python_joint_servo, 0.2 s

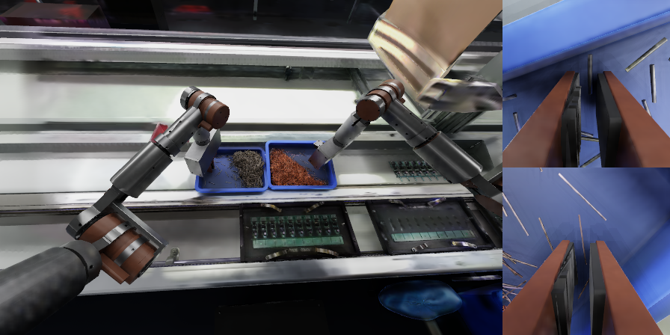R joints -38 80 54 -62 30 94 3, 574 -164 38, 17 0 -99, 57 -81 10, 8. L joints -130 -94 119 -67 -17 103 -111, 563 232 23, 0 0 -100, 94 -34 0, 9. Camera 196 132 597, 53 -7 -84, -5 -100 5
right.servo_j([-0.662, 1.401, 0.940, -1.075, 0.518, 1.636, 0.048])
right.gripper.move(0.008)
left.servo_j([-2.265, -1.637, 2.073, -1.175, -0.300, 1.795, -1.941])
left.gripper.move(0.009)

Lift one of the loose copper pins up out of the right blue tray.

right.servo_j([-0.664, 1.402, 0.939, -1.072, 0.517, 1.632, 0.048])
right.gripper.move(0.007)
left.gripper.move(0.008)
